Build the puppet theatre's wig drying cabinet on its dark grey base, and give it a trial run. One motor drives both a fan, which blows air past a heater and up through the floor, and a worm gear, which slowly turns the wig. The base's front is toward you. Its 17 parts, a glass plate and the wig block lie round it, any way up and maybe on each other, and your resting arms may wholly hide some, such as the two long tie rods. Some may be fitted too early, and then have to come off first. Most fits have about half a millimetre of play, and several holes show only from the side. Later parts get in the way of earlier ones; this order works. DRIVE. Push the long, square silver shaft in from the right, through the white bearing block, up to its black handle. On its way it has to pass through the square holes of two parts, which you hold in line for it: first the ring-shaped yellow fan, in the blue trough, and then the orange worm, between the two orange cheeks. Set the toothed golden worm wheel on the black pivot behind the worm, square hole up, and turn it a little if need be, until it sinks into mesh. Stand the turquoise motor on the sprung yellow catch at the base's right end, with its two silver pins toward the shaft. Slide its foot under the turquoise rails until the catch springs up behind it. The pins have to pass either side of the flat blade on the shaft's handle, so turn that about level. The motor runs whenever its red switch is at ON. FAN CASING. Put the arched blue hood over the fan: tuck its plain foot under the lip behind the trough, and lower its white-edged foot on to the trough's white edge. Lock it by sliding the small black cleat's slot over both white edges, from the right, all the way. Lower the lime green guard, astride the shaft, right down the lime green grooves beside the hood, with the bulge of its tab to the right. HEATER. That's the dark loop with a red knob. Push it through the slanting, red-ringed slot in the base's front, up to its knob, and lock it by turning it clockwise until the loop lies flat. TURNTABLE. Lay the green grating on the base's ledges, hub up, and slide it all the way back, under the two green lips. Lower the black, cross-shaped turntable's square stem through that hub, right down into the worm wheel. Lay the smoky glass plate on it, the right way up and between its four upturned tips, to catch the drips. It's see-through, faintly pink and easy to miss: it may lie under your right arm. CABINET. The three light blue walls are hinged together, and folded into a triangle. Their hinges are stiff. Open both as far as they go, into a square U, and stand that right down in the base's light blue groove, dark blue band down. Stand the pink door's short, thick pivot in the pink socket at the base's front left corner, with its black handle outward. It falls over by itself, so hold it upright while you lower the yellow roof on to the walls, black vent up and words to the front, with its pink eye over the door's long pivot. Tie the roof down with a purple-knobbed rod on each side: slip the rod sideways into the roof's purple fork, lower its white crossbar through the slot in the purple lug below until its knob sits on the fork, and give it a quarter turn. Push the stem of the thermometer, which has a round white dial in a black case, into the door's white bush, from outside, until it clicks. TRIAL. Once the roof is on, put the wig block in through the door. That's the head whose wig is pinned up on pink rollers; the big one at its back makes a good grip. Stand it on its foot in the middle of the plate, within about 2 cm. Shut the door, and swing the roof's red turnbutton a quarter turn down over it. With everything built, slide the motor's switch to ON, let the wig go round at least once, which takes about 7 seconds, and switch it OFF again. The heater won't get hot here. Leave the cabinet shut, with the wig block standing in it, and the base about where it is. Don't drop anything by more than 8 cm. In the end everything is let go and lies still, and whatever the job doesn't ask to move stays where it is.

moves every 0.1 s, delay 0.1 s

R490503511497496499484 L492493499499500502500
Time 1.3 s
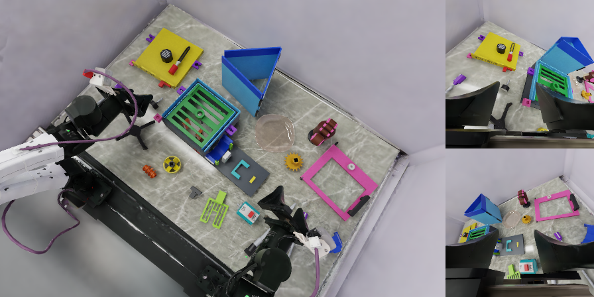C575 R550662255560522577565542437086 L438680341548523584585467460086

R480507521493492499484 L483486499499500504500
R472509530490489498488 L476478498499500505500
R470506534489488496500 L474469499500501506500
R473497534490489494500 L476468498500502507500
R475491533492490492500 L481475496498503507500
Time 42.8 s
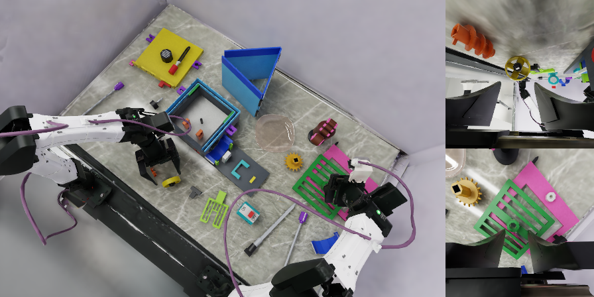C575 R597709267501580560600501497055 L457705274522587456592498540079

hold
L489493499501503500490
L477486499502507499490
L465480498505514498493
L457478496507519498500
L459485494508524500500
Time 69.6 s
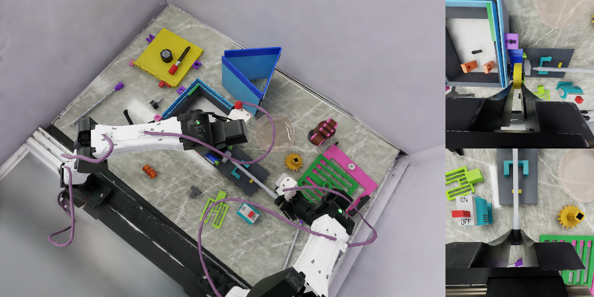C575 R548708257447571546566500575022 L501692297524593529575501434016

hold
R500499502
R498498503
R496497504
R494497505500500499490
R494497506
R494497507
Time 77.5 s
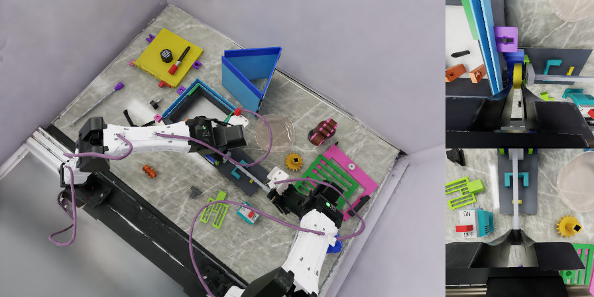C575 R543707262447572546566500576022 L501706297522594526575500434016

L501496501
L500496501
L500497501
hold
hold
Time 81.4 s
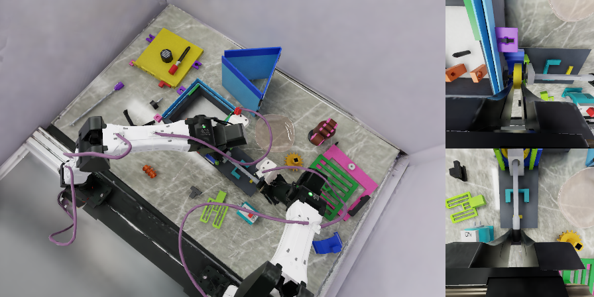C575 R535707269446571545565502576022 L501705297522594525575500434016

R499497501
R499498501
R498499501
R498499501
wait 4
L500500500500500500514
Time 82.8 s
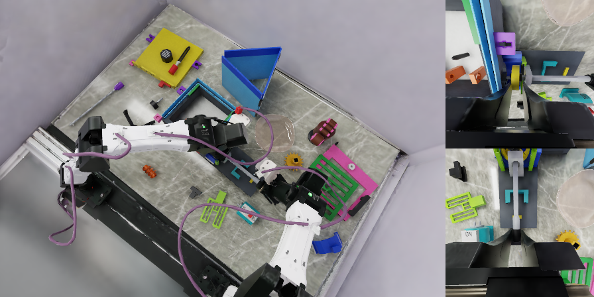C575 R535707269447571545565501576022 L502704297525593526575498434025

L492490497
L490479494
L490469493
L489463492
L489473493
L488486494499499503500
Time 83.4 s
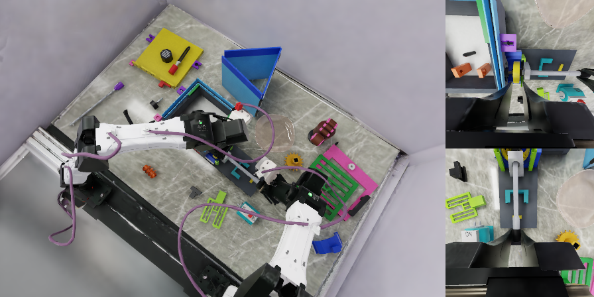C575 R535707269447571545565501576022 L502696297525593526575498434025

L489497494499499504500
L491503495499499504500
L493503495499499503500
L495503495
L496502496
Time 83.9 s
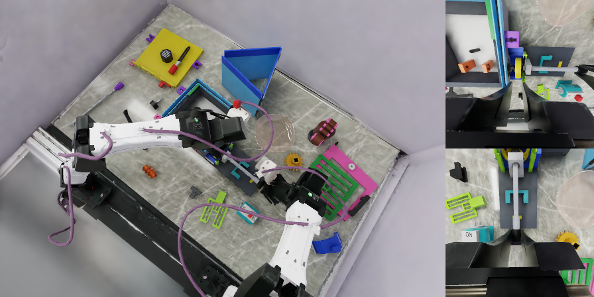C575 R535706269446571546565500576022 L500693297524594525576498434025

L497502496
L498502497
L499502498
hold
hold
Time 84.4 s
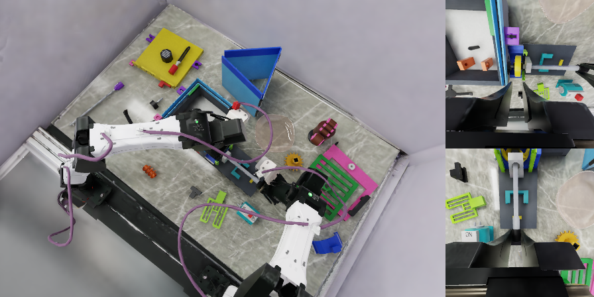C575 R535706269446571546565500576022 L499693296523594525576499435025

hold
hold
L499502501
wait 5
R498501502
R495501504
R491500507
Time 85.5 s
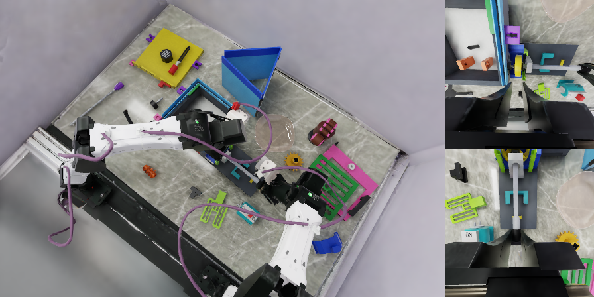C575 R535706270446571546565500576022 L499694296522594525576499435025

R488500508500500500490
R487500509
R488501508
R487502508498502500490
R485502509
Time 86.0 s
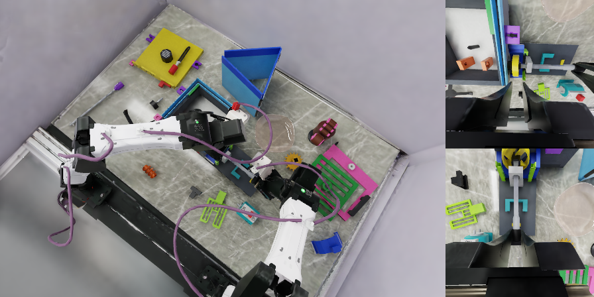C575 R531706274445569547564499577022 L499694296522594525576499435025

R485502509
R486502510
R487502509
R488502508
R489502507
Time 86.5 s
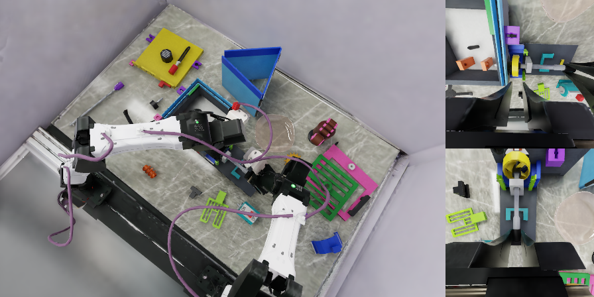C575 R526706277444569547564499577022 L499694296522594525576499435025

R493502505
R493502505
R493502505
R491502507
R491502507
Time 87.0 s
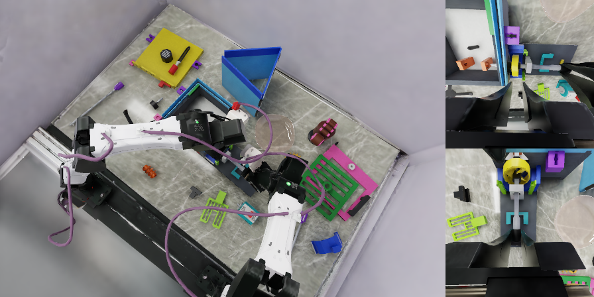C575 R524706279444569546564500577022 L499694296522594525576499435025

R492502507
R494502505
R496502503
R496502503
R496502503
R497502503
R497502503
R497502502
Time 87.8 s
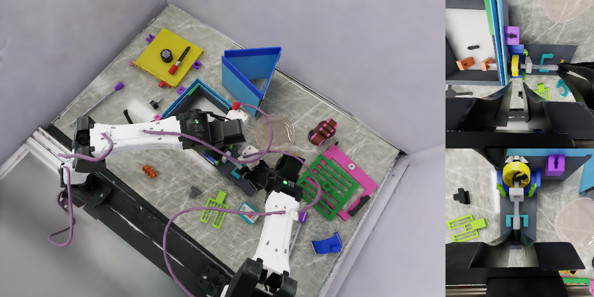C575 R522706280445569546564500577022 L499694296522594525576499435025

R497502502
R497502502 L486501496500506501540
R497502502 L471503493500511501540
R497502502 L459504490500516501534
R498502502 L461500489500519499507
R498502502 L468500489499521497500
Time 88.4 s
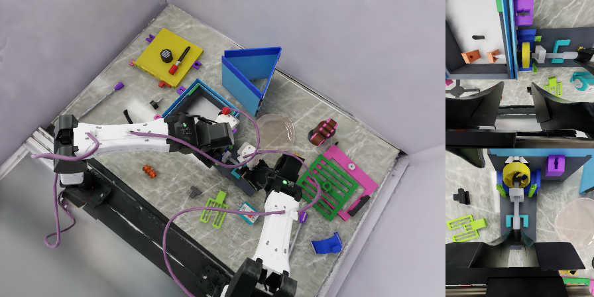C575 R522706280445570546564500577022 L487695294520595524570503429067

R498502502 L470504488499522497500
R498502502 L468508487498522499500
R498502502 L469509487498522499500
R498502501 L468508487498524499500
R498502501 L467508486498526500500
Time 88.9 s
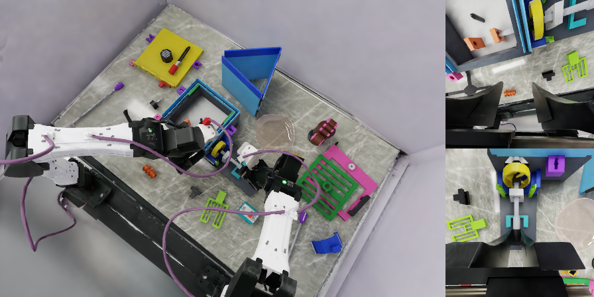C575 R522706280445570546564500577022 L470696291526595519551503414069

R498502501 L476507489498522500500
R499502501 L477508489498523501500
R499502501 L475510489498525501500
L468514487497529502500
L466512486497531503500
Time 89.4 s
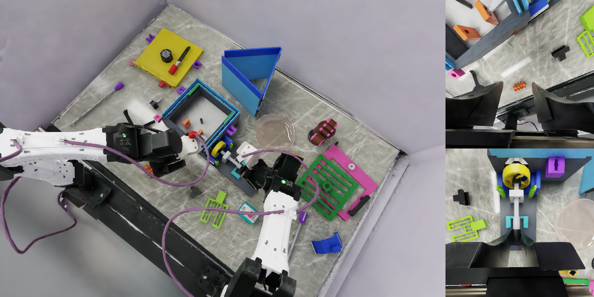C575 R522706281445570546564500577022 L457697288529595513527505404069

L470510487497532502500
L473511487497531502500
L481511489496524503500
L483511490496523503500
R501502499 L485510490496523504500
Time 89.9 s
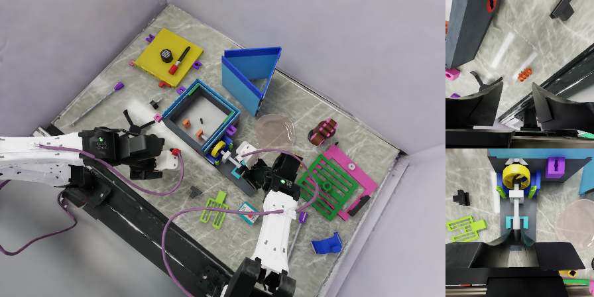C575 R521706281445570546564499577022 L445699286530595504495506400069

R501502499 L484511490496521504500
R501501499 L485511489496523504500
R502501498 L486511489496523505500
R503501497 L487512490495521506500
R503501497 L489512490495523506500
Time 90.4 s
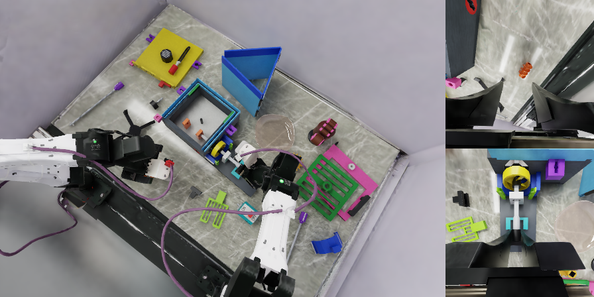C575 R521706281445570547564499577022 L441701285530595499473507404069

R503501497 L490513490495525506500
R502501497 L490514489495527507500
R502501497 L491514489495528507500
R502501497 L492513489495525507500
R502501498 L491514489494522508500
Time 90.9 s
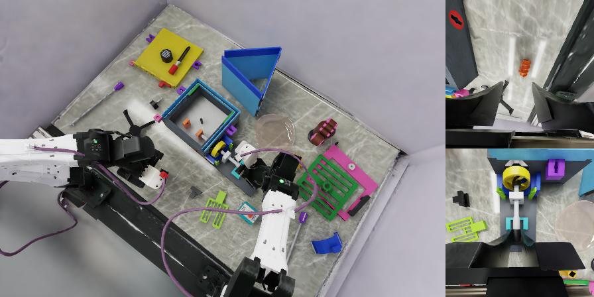C575 R521706281445570547564499577022 L440702284527596492446508416069

R502501498 L491513489494515508500
R502501498 L492512490493510507500
R502501499 L492511490493506507500
R502501499 L492510490493503507500
R502501499 L492510490493502507500
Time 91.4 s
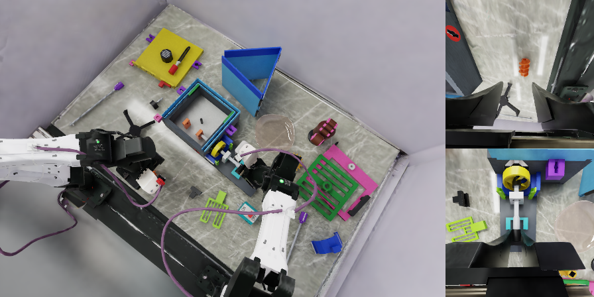C575 R521706281445570547564499577022 L439703284524596489434508425069

R502501499 L492510490493501507500
R502501499 L493509491494501506500
R502501499 L495505494496501504500
R502501499 L498502497
R502501499
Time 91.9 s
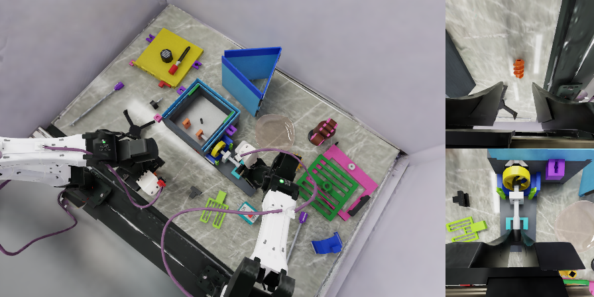C575 R521706281445570547564499577022 L438706282519597484433501426069

R502501499
R502501499
hold
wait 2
L503509499501500497485
L505517498502500496485
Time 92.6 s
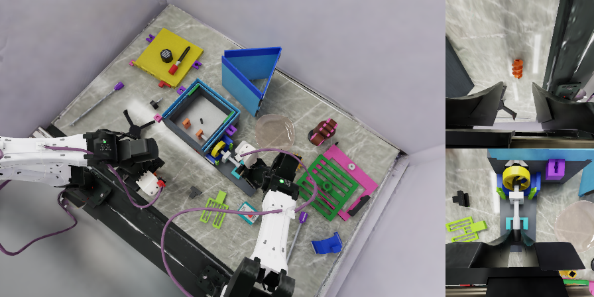C575 R521706281445570547564499577022 L437706282517597483432499426067

L506518498502500496489
L510517499502499495500
L514514499503499494500
L512515499503499494500
L510512499502499495500
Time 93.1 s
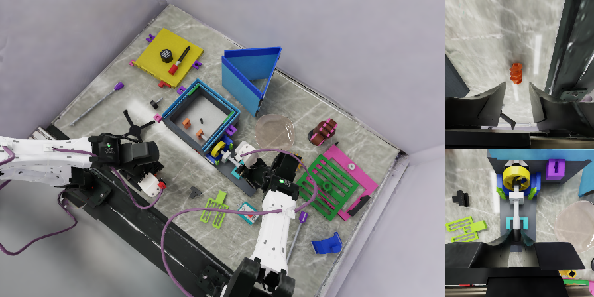C575 R521706281445570547564499577022 L437712281518597483432500427055

L510509501502498496500
L510508501502498496500
L509509500502498497500
L507510500502498497500
L507510499502498498500
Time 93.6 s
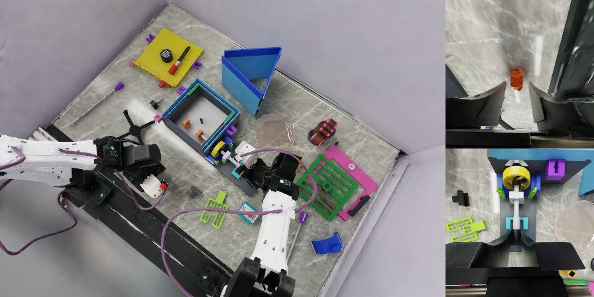C575 R521706281445570547564499577022 L438717281520596483432501427055

L507507500502498498500
L507504500502498498500
L506501501502498497500
L505500501502498497500
L504500501502498498500
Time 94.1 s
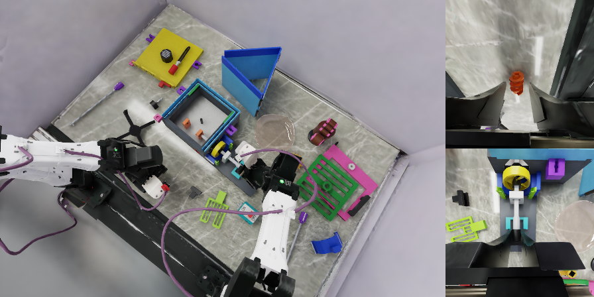C575 R521706281446570547564499577022 L439719280520596483432501427055

L504500501502498498500
L504500501502498498500
L503500501
hold
hold
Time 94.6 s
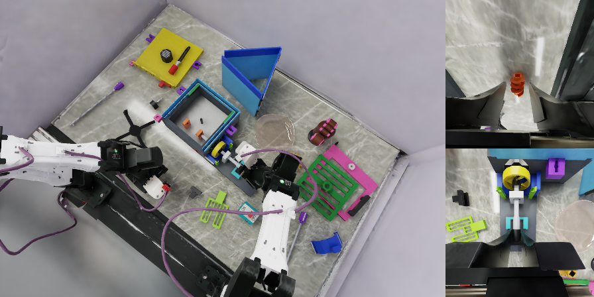C575 R521706281446570547564499577022 L439719280522596484433503426055

L501499500500500500462
L500499500500500500462
L500499500500501500473
L500499500500501500487
L500499500500501500487
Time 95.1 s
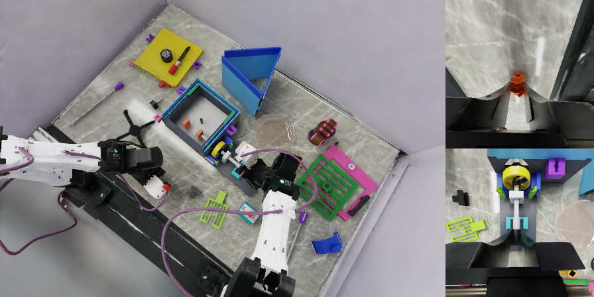C575 R521706281446570547564499577022 L440719281522596485433504425030

L500499500500501500487
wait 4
L502486501
L503473502
L512454511
L520441519
L524438526499500501490
L520441529498499504490
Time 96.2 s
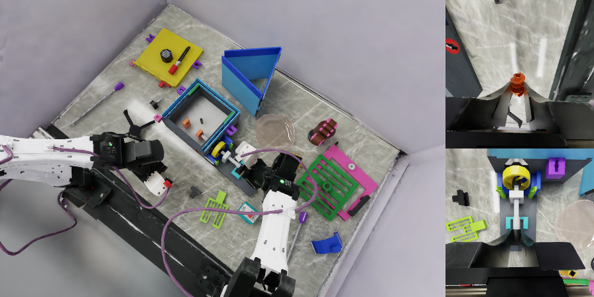C575 R521706281446570546564499577022 L446705284526596486433508426030

L516459527497500508490
L514473524496501509490
L515482523495502508490
L508491515495502506490
L513494518496502504490
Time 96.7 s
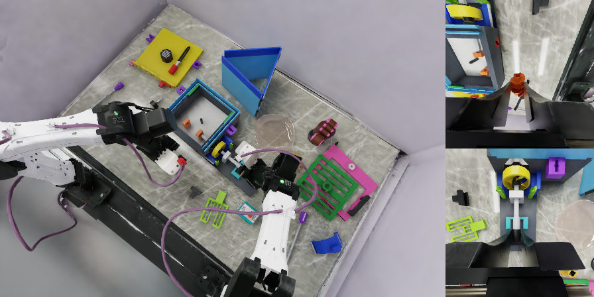C575 R521706281446570546564499577022 L457689296524596488435507425030

L517497521496501504490
L527497528496501503490
L523500522496500502490
L521501522496501502490
L521501522496501502490
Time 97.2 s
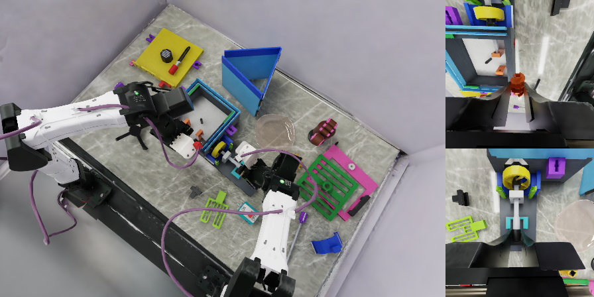C575 R521706281446570546564499577022 L465687305522597487435505425030

L529500529496501502490
L521503523496500501490
L515513518496500502490
L510519512496501503490
L514520513496501501490
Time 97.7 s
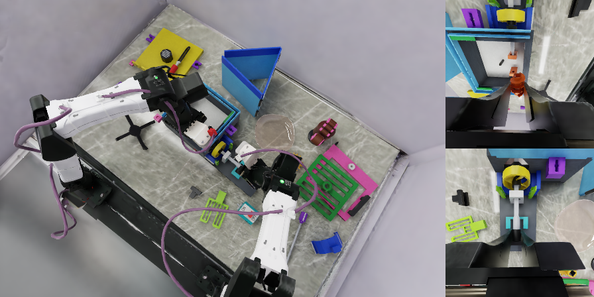C575 R521706281446570546564499577022 L474687314521597487435504424030

L515520514497500501490
L510515511497500500490
L508512508
L506511505
L506513504498500498490
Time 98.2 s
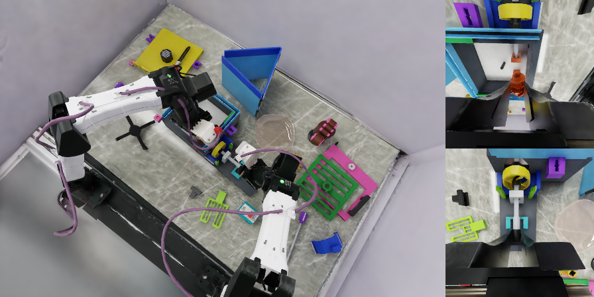C575 R521706281446570546564499577022 L477693317517597485434500425030

L504516503
L502519502
L501520501497500500490
L501520501497499500490
L502517502
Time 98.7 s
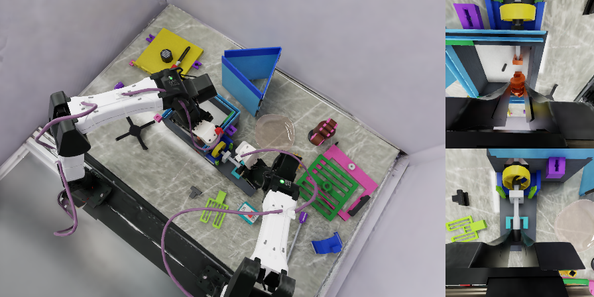C575 R521706281446570546564499577022 L478696317518597486434501425030

L502513502
L502510502
L501510501497499500490
L500511501497499500490
L500510501497499500490
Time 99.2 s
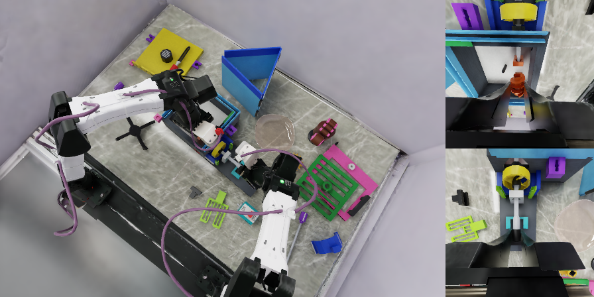C575 R521706281446570546564499577022 L478697318519597486434502425030

L500510501497500500490
L500507500
L500504499
hold
hold
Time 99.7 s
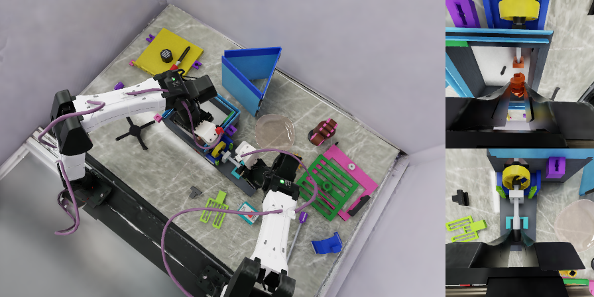C575 R521706281446570546564499577022 L478700318519597483434500424030

hold
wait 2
R500502500499501499490 L499504501504499505490
R500504500498502498490 L497509502507498510490
R500504500498502498490 L497512504508498512490
R500504500498501498490 L496512505509497512490
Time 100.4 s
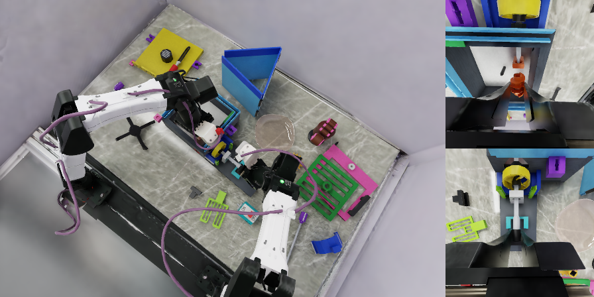C575 R521706281446570546565500576022 L478702318516598485434499425030

R500503500 L499505503508497508490
R500503501 L499499502506497505490
R500503501 L502497500504497502490
R500503501 L504497499502497501490
R501503501 L504498499500498497490
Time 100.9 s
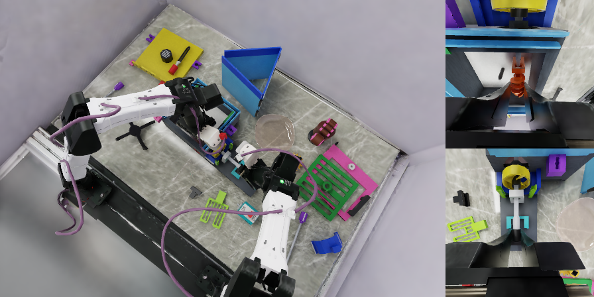C575 R521706281446570546565501576022 L478705319510599489434498425030

R500502501 L504499499497498495490
R500502501 L503500499495498493490
L503501497494499491490
L503504497494499492490
L503508497495500495490
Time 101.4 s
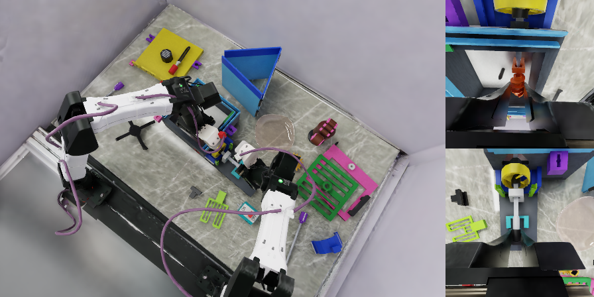C575 R521707281448572545566500575022 L478705318514598487435500424030

L502511497496500497490
L501514498497500498490
L501517498497500499490
L500520499497501499490
L500520499497501500490
